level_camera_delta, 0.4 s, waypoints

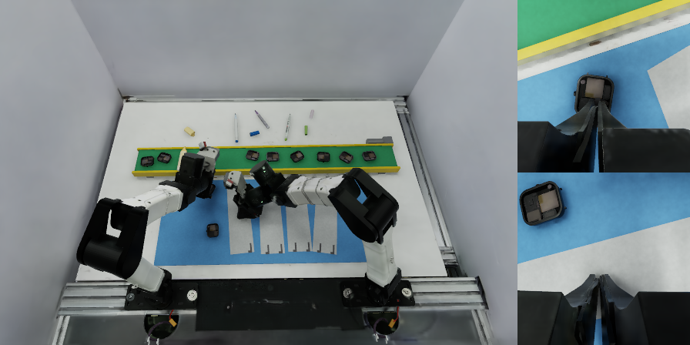R -68 940 410, -77 63 -4, 15 24 96, 0. L -176 923 500, 19 75 63, 95 0 -30, 3. Camera 962, -1 86 52, 100 1 0

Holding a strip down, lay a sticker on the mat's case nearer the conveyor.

R505508493496499496500 L503490509504501498497
